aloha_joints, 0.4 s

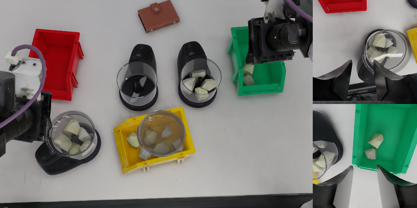R joints 6 103 84 -44 -11 -2, 405 -234 128, 43 23 -87, 21 -97 -15, 44. L joints -11 55 52 -49 0 -1, 230 263 172, 57 -10 -81, -18 -98 0, 40. Camera -1 13 868, 36 0 -93, -1 -100 0
[-0.196, 0.962, 0.912, -0.863, 0.001, -0.013, 0.47, 0.097, 1.803, 1.469, -0.774, -0.189, -0.039, 0.52]

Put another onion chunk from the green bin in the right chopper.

[-0.196, 0.962, 0.912, -0.863, 0.001, -0.013, 0.47, 0.044, 1.823, 1.409, -0.573, -0.111, 0.295, 0.51]
